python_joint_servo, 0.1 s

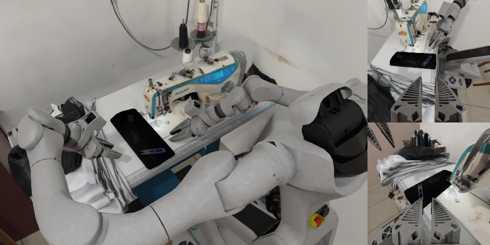R joints -47 -41 -40 -131 61 -64 -18, 486 62 77, 49 56 -67, 77 -63 3, 27. L joints 19 88 51 -99 -33 13 -78, 473 316 183, 11 -54 -83, -99 -12 -5, 43. Camera -185 477 1000, 56 -39 -73, -58 -81 -1
right.servo_j([-0.828, -0.711, -0.696, -2.287, 1.066, -1.124, -0.312])
right.gripper.move(0.027)
left.servo_j([0.324, 1.540, 0.897, -1.724, -0.581, 0.226, -1.367])
left.gripper.move(0.043)

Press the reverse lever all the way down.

right.servo_j([-0.969, -0.797, -0.600, -2.383, 1.094, -1.051, -0.401])
right.gripper.move(0.021)
left.gripper.move(0.044)
